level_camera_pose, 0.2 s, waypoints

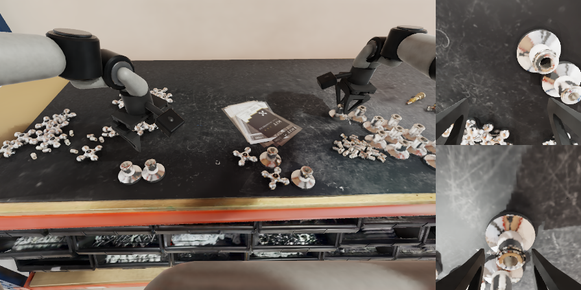R 398 397 561, 0 100 0, -2 0 100, 45. L -163 361 379, 1 100 1, -58 1 -82, 77. Base. Camera 439, 0 71 70, 100 0 0
R599599390500600500498500600045 L459590345501600501442501418077 B500500500

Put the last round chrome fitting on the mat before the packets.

R599599391500600500499500600046 L446591344501600500445500417078
